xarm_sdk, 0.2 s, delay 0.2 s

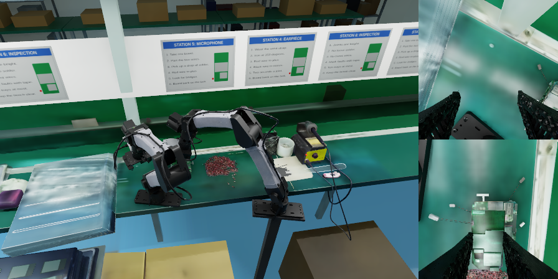R 175 192 78, -4 30 -95, 97 24 4, 43. L 116 364 87, 26 23 -94, 67 -74 0, 79. Camera -668 -41 902, 77 9 -63, 11 -99 0
right.set_servo_cartesian([175.5, 192.0, 77.8, 177.8, -17.2, 104.3])
right.set_gripper_position(388)
left.set_servo_cartesian([116.5, 364.1, 87.5, 179.8, -20.2, 42.4])
left.set_gripper_position(711)

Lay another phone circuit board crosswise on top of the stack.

right.set_servo_cartesian([168.0, 192.7, 52.9, 180.6, -15.3, 104.7])
right.set_gripper_position(294)
left.set_servo_cartesian([116.4, 364.0, 87.4, 179.8, -20.1, 42.4])
left.set_gripper_position(720)
